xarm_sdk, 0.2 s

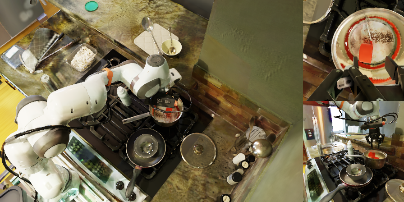R 603 -192 209, 7 -16 -99, -42 89 -17, 48. Camera 153 -486 1297, 34 30 -89, 64 -77 -1
arm.set_servo_cartesian([602.9, -191.6, 209.0, -170.1, -0.3, -154.9])
arm.set_gripper_position(468)

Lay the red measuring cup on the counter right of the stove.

arm.set_servo_cartesian([614.1, -183.8, 213.9, -172.1, -0.2, -153.4])
arm.set_gripper_position(467)
